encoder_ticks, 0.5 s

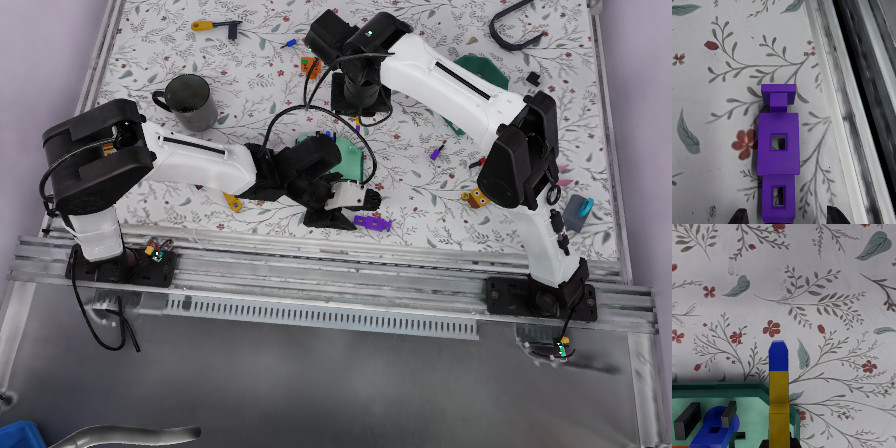R joints 53 132 126 -74 11 50, 318 -30 117, 26 1 -97, 4 -100 0, 8. L joints -64 110 57 2 24 24, 128 -34 29, -12 -68 -72, -99 15 2, 37. Camera -154 -21 854, 31 2 -95, 8 -100 1
2651,3551,3478,1205,2177,2617,8,1315,3305,2693,2074,2317,2321,37

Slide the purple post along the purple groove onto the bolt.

2651,3551,3478,1205,2177,2617,0,1311,3313,2706,2091,2311,2320,37
